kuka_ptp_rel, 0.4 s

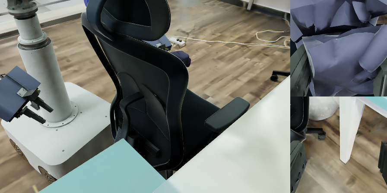R joints 9 26 3 -138 17 55 63, 374 -299 875, 63 34 -70, 48 -88 1, 41. L joints 65 80 -72 -107 -1 22 -1, 398 349 756, 84 -29 -46, -34 -94 -1, 29. Camera 906 -510 1353, -46 62 -64, 80 60 0

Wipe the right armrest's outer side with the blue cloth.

R: GRIP(41.1)
L: PTP_REL {A1 -3.26, A2 -0.43, A3 0.66, A4 -0.11, A5 -4.38, A6 3.88, A7 3.39}
L: GRIP(0.0)
